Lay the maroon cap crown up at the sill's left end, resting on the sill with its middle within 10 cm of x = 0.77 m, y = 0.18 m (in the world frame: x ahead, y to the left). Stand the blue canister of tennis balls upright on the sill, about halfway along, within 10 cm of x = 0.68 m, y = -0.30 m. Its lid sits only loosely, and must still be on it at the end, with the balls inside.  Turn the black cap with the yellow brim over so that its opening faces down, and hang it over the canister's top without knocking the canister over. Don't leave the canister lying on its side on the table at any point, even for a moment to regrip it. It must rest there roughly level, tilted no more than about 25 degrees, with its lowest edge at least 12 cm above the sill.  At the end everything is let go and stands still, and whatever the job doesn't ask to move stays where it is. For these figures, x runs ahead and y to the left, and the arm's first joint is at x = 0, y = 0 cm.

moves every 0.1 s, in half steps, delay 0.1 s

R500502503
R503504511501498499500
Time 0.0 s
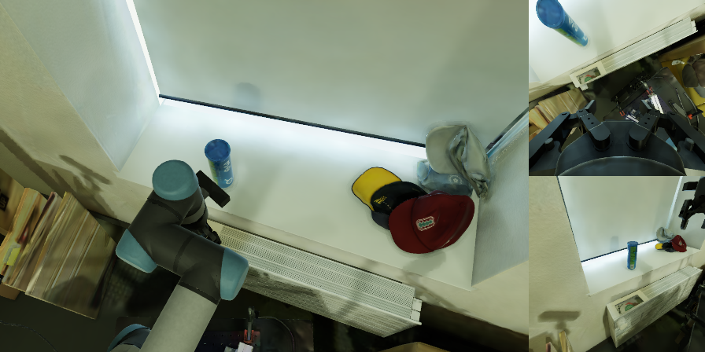C563 R465733330500600501573500432085

R508510521506498497500
R513516536508496497500
R517524552513494495500
R519532567515492492500
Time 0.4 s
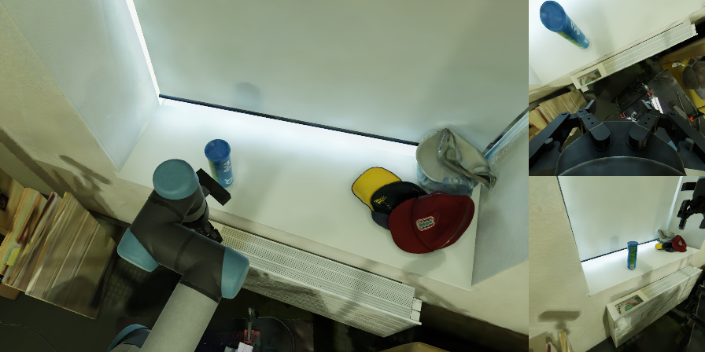C563 R466734332501600503574501432085

R523538581519490491500
R526544593522488488500
R528548602525486488500
R526552609528484485500
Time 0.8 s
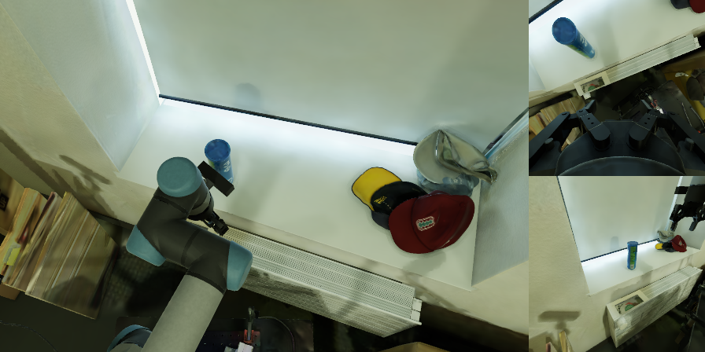C563 R468737340504599510576503435085

R525554614531484485500
R522556617532482483500
R520558617535482483500
R515558616536480482500
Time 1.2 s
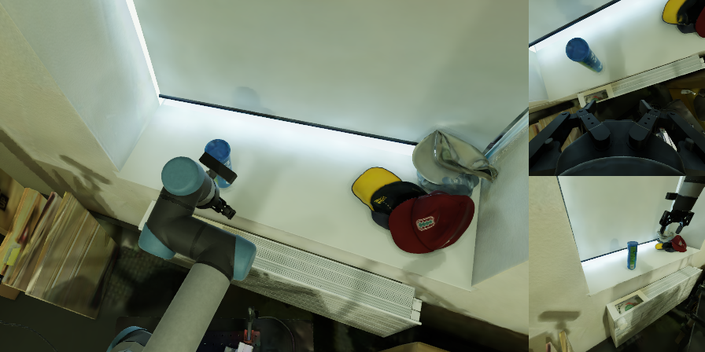C563 R472742354510597522580506440085

R512556613538480480500
R507554607539480479500
R501550599539480479500
R495548591540480477500
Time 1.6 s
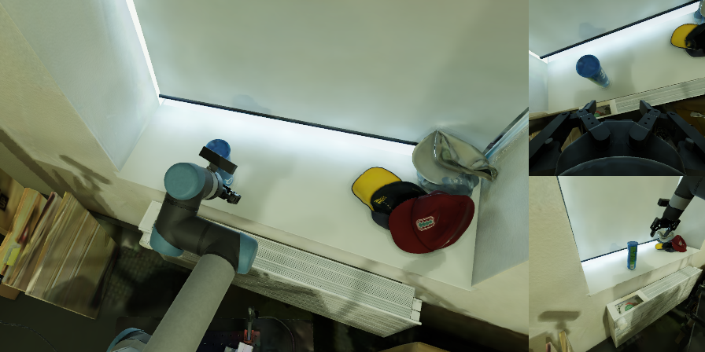C563 R475749370515590540585508449085

R489544580540480477500
R484538570540480477500
R479534560540482477500
R475528548539482479500
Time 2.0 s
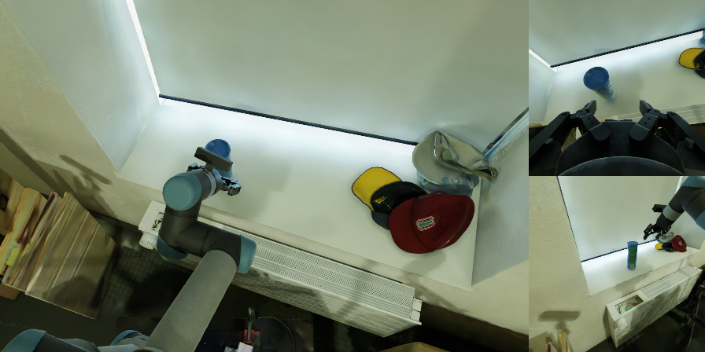C563 R474754381520580557590508457085

R472524536539484479500
R470520527538484480500
R468514517536484479500
R468510508535486480500
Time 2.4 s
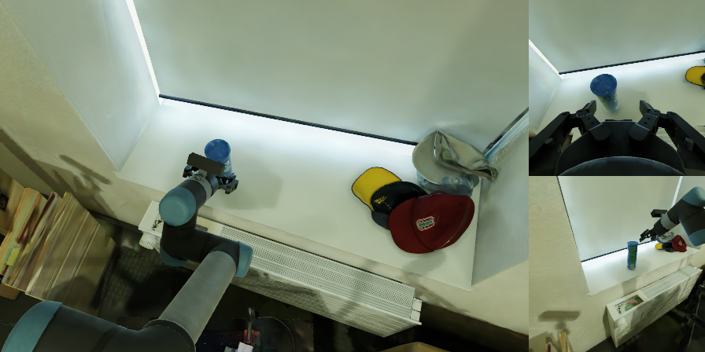C563 R471756386522567571593506465085

R466506501532486481500
R466504496529488483500
R467502491528488485500
R468500487524490486500
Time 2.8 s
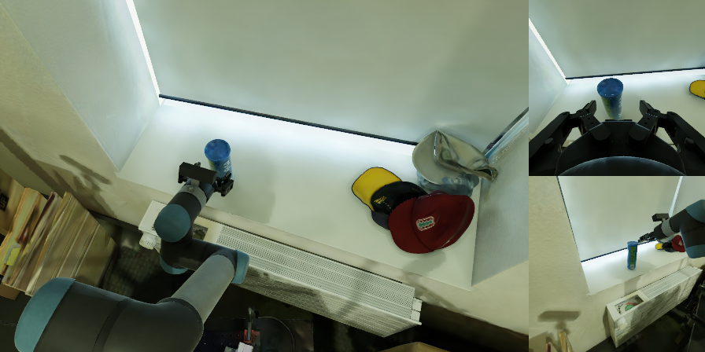C563 R468756387523556580595504470085

R473500485521492489500
R475500485517494491500
R480500487512494492500
R484502488508496494500
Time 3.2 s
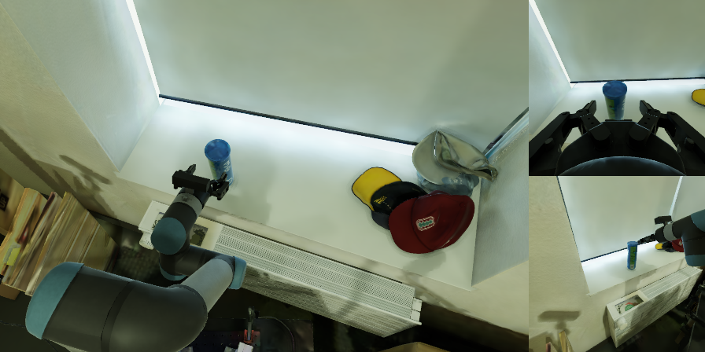C563 R465756386522546586597501474085

R490504490506498497500
R493504493
R496506496
R496506496
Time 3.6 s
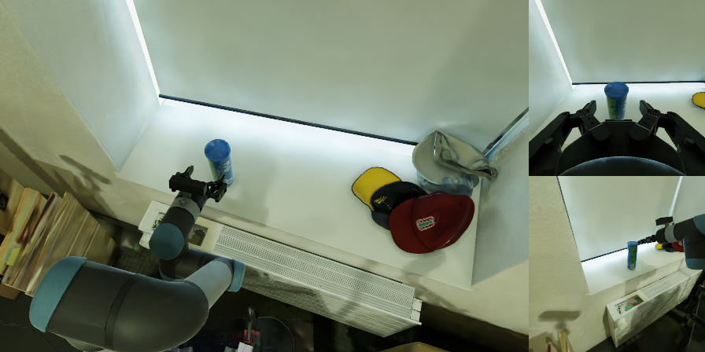C563 R464755385522542588597500475085

R497506497
R497506497
R497504497
hold
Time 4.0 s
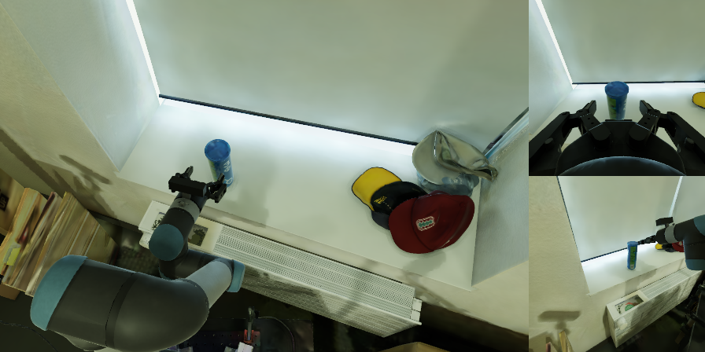C563 R463756385522542588597500475085

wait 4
R503508508
R506516517
R507524525
R507528531
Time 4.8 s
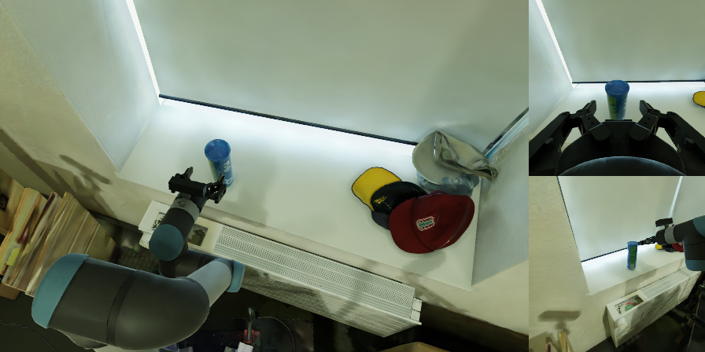C563 R463757385522542588597500475085

R510532534
R508532535
R508534535
R508534535
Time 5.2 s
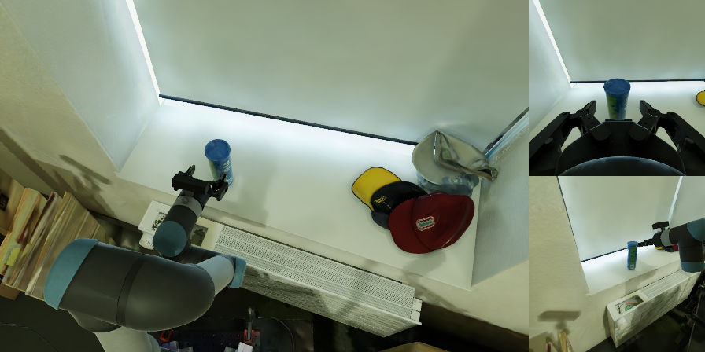C563 R464761389522543588597500475085

R507526528
R507526528
R505526530
R507528531
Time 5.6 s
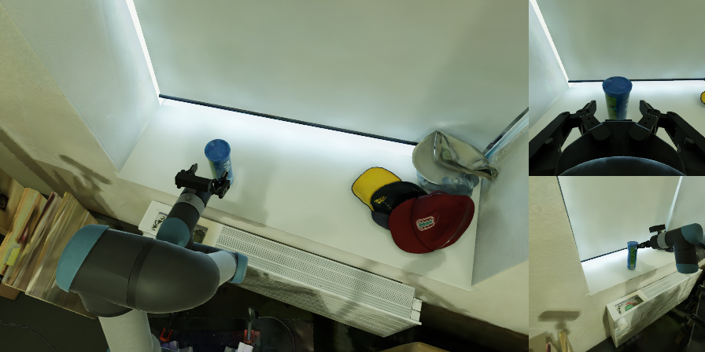C563 R465765392522543588597500475085

R507530534
R508532535
R508534535
R507534537
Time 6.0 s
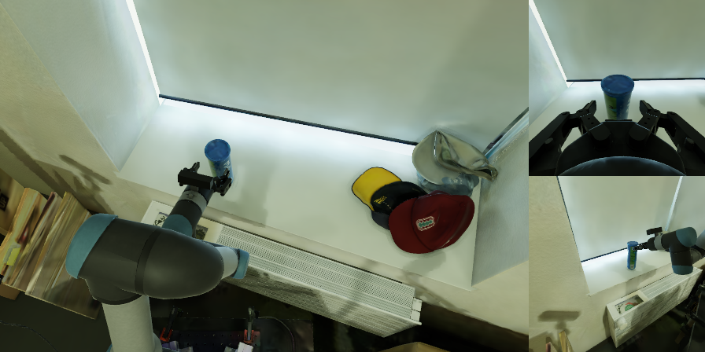C563 R466769396522543588597500475085

R507534537
R507526528
R507526528
R507528528
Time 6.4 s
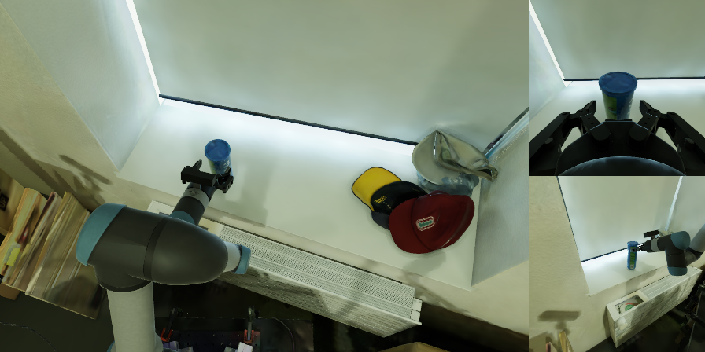C563 R466773400522543588597500475085

R507530531
R507532534
R508534535
R508534535
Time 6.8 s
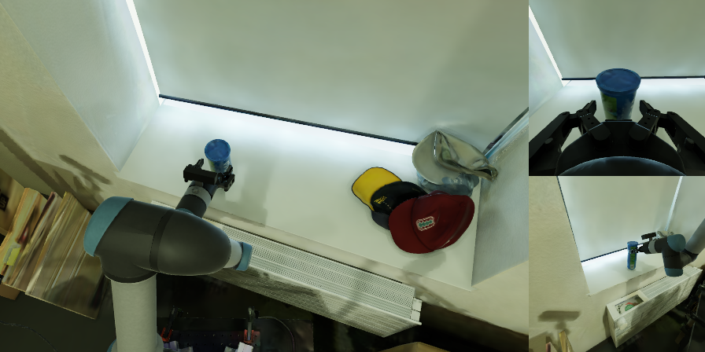C563 R467776403522543588597500475085

R508534535
R507532534
R507526528
R505520527
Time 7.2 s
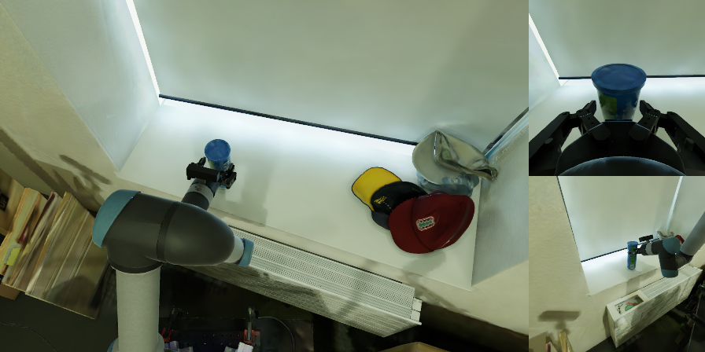C563 R468780407522543588597500475085

R505512524
R503506517500500500460
R502504513500500500460
R502502507500500500460
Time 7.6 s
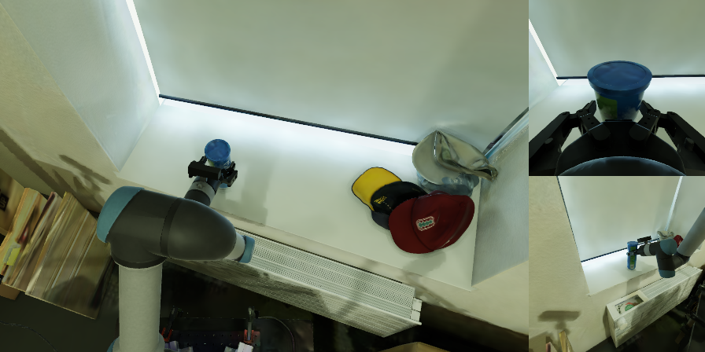C563 R469782410522542588597500475085

R502500504
R500500503500498500460
R500500503500498500460
R500488503500500500460
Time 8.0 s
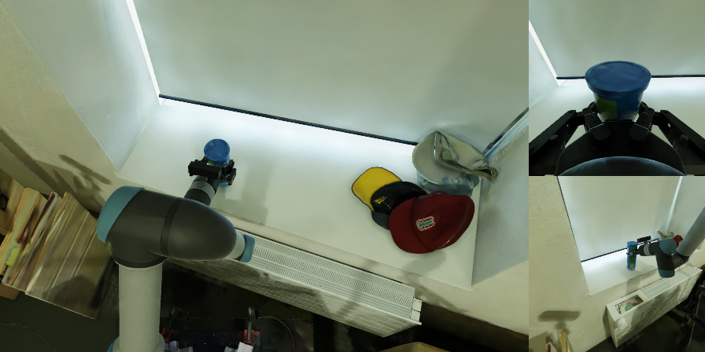C563 R469782410522542588597500476071

R501476501500500500460
R503464500
R503454500
R503448500
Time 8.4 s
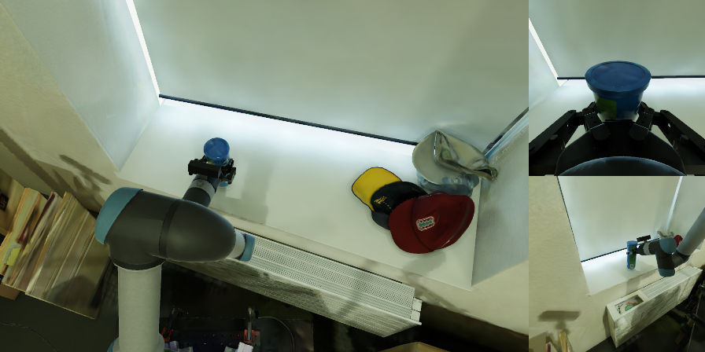C563 R469781411522543588597500476071

R503450500
R503460500
R501472499
R501482499
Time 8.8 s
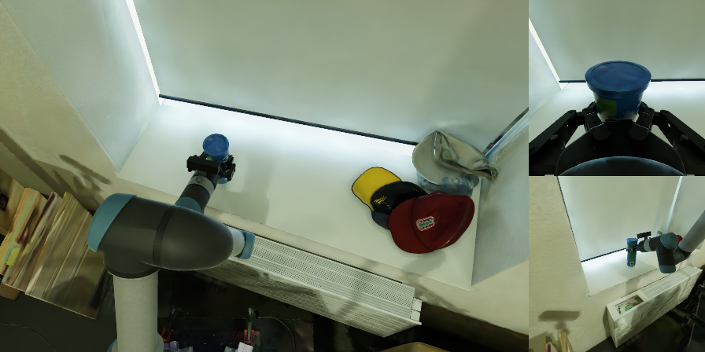C563 R469776411522543588597500476071

R501488499
R501492499
R503492497
R503494497
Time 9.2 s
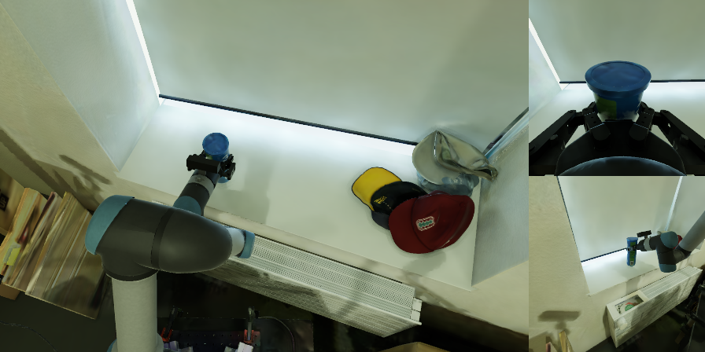C563 R469774411522543588597500476071

R501496499
hold
hold
hold
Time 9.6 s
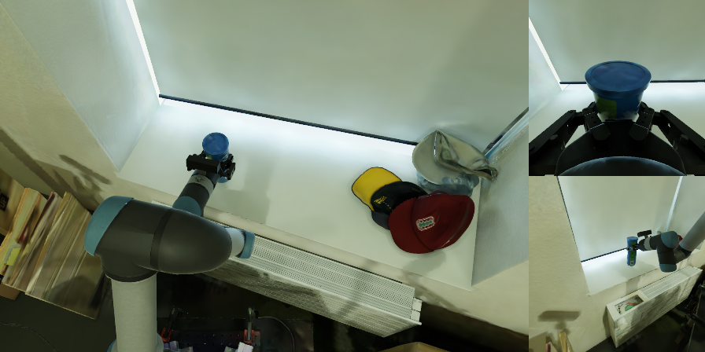C563 R469774411522543588597500476071

hold
R543504510500512500490
R648514529500540500490
R781526538497576500490
R762526533497572500490
R709522523497556500490
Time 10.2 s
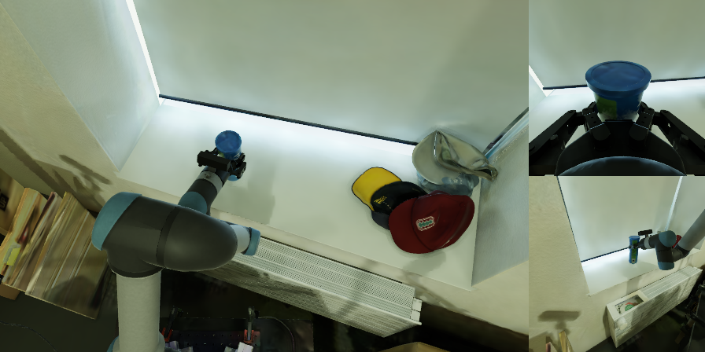C563 R478774413530542586594500467071

R763524502500572500490
R804526483500584500490
R760522480500572500490
R734520472500564500490
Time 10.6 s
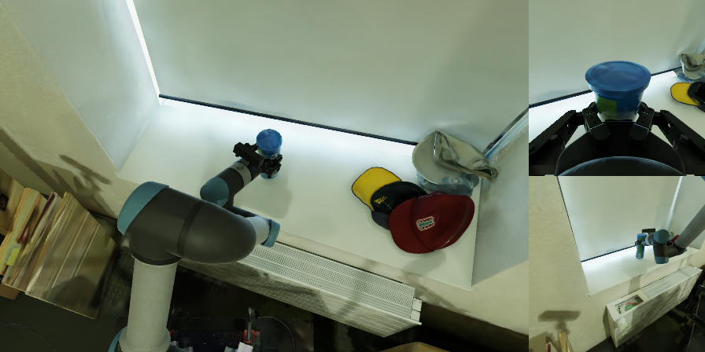C563 R510777415554543573580500441071

R653514476500542500490
R594510484500526500490
R551508493500514500490
R524508498499506499490
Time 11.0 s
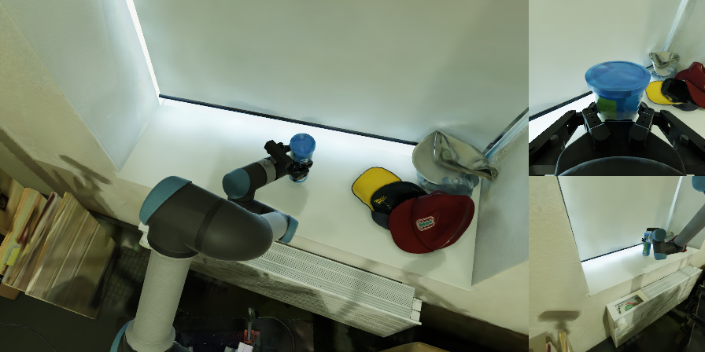C563 R537778412571542557562500422071

R511508500
R504508501
R501506501
hold
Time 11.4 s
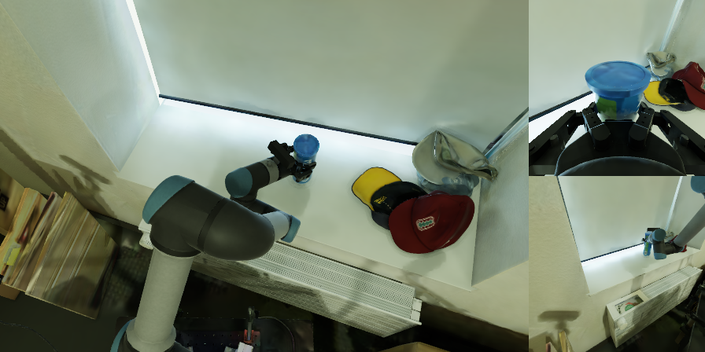C563 R539779411572542555561500421071

hold
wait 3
R497508500
R497518500
R499522499
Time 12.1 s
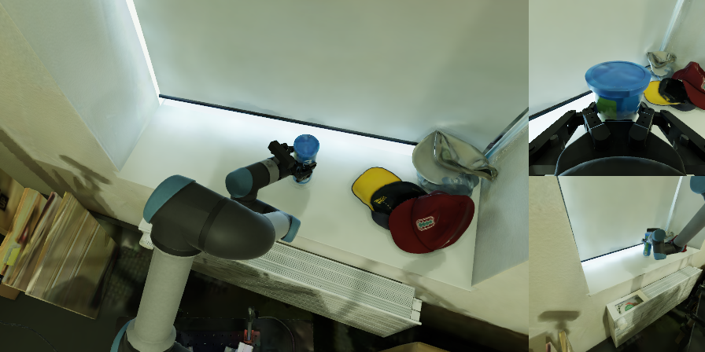C563 R539779412572542555561499421071

R500524500
R499516501501500501515
R499510501501500501515
R500504500501500501515
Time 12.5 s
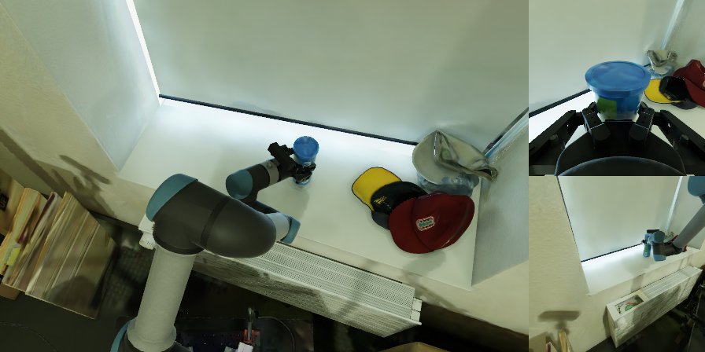C563 R539782411572542555561499421071

R500502500500500500515
R491496495500500500514
R484488488
R477482481
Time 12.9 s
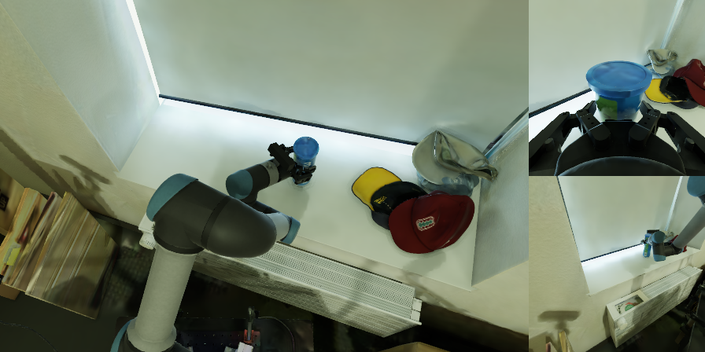C563 R539782411572542555561500421085

R469474477
R465470476
R468472478
R468472478
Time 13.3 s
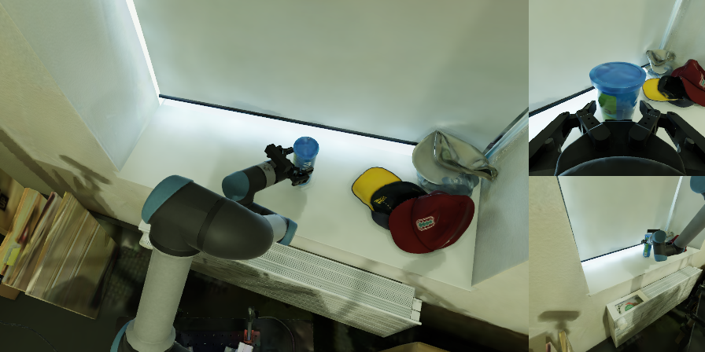C563 R536780409572543555561500421085

R467472477
R465470476
R464468474
R464468474
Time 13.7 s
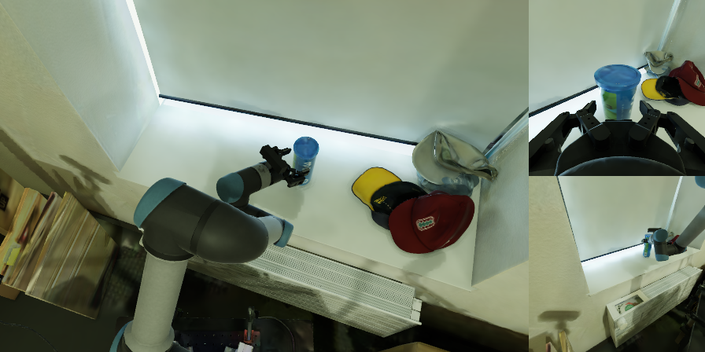C563 R533777406572542555561500421085

R467472477
R474478484
R483486489
R488490495
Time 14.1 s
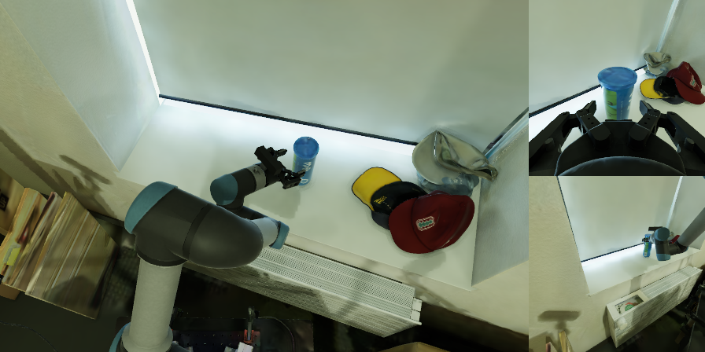C563 R529775404572542555561500421085

R493494496
R494494497
R496496499
R496496499
R497496500
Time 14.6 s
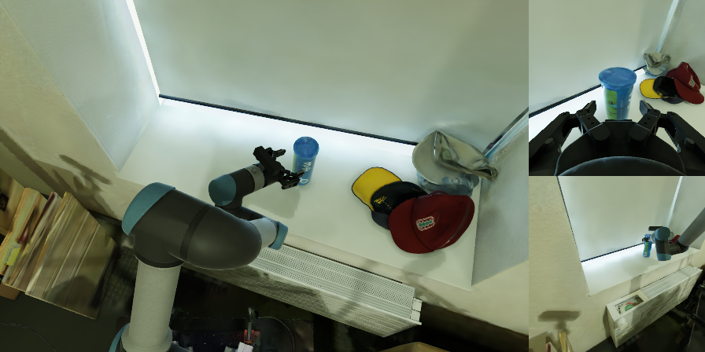C563 R529774403572542555561500421085

hold
hold
hold
hold
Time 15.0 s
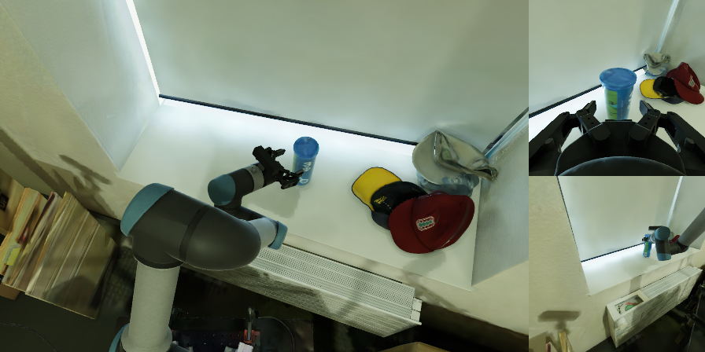C563 R528773403572542555561500421085

R500494500
R501472501497500503500
R500438500496500507500
R497402497492500512500
R492370488489500515500
R488348475488500516500
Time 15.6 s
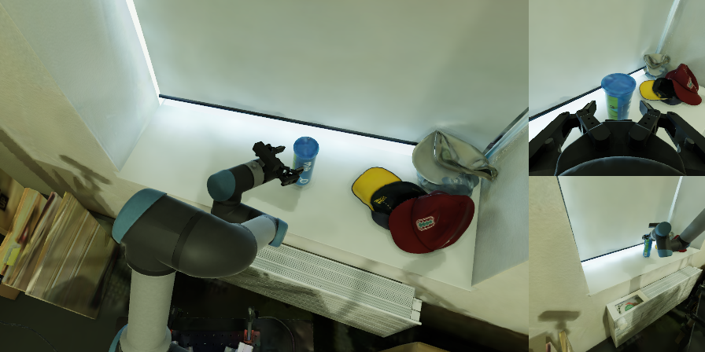C563 R528767403571545554561500421085

R482338461486500517500
R477342451486502517500
R477362448489502515500
R480394454492502512500
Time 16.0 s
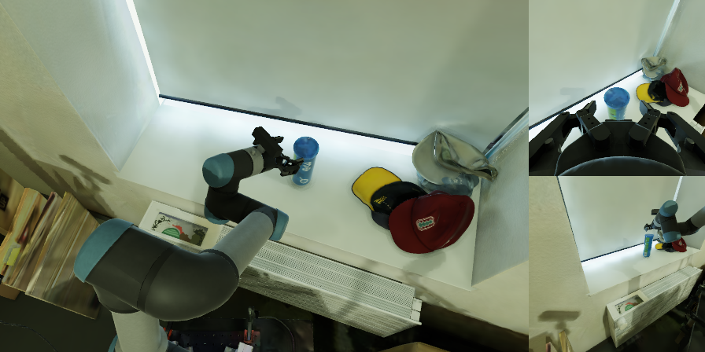C563 R526751401568552552561499421085

R488428466495502509500
R495458479
R500476489
R504488496
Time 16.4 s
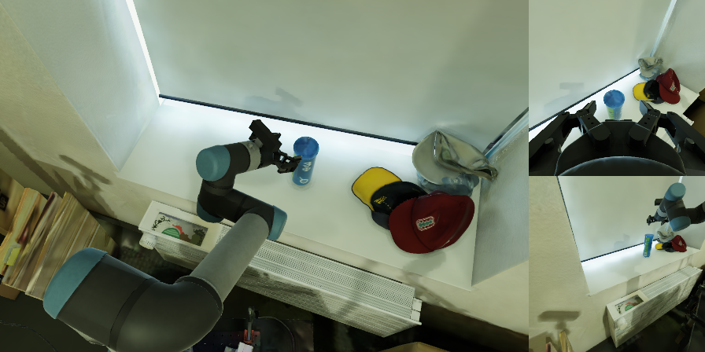C563 R523739395565557550561499421085

R504494498
R506496500
R504498501
R504498501
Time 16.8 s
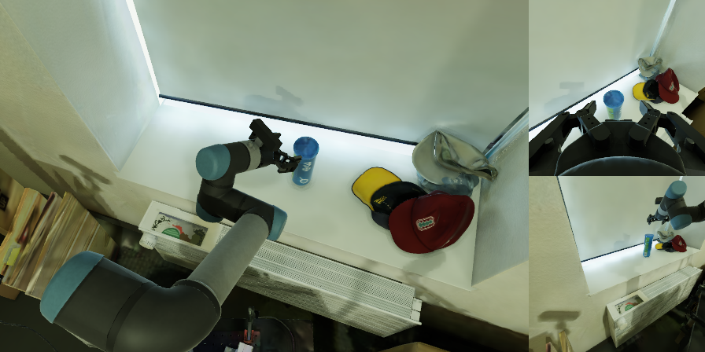C563 R523738395565558549560500420085

hold
hold
hold
hold
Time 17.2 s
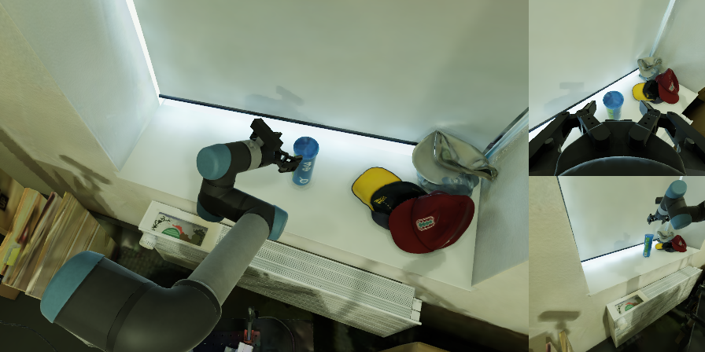C563 R524738395565558549560500420085

hold
R503504503
R516510507497504503500
R536520514493508504500
R560532523488516510500
R586544531482522513500
R612556536477530516500
R634568535471536519500
